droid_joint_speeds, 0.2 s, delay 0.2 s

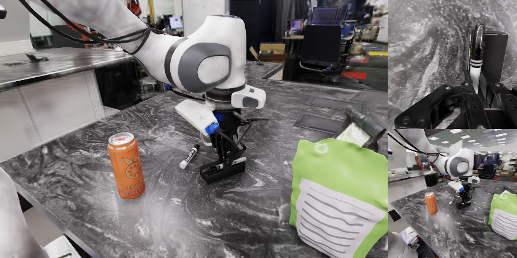R joints -7 -11 -6 -140 -1 130 9, 456 -102 44, 0 -1 -100, 39 92 -1, 17. Camera 42 -375 402, 66 60 -46, 66 -75 -4

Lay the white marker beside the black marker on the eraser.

[0.00, 0.00, 0.00, 0.00, 0.00, 0.00, 0.00, 0.81]
